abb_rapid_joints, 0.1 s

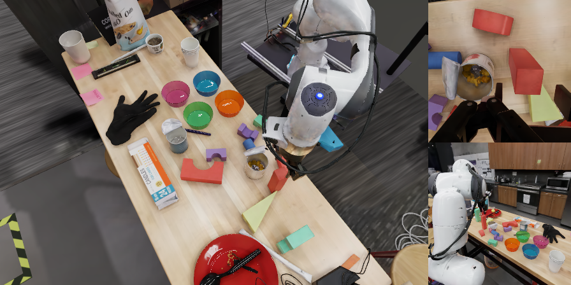R joints 11 13 19 -100 -5 114 49, 556 295 188, 0 2 -100, 32 95 2, 61. Camera 922 392 962, -30 -34 -89, -74 67 -1
MoveAbsJ [10.8,13.2,18.7,-99.8,-4.6,113.9,49.2], vmax, fine, tool0;
g_MoveTo 60.7;

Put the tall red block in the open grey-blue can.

MoveAbsJ [11.8,15.4,18.6,-96.1,-5.8,111.5,50.9], vmax, fine, tool0;
g_MoveTo 60.6;
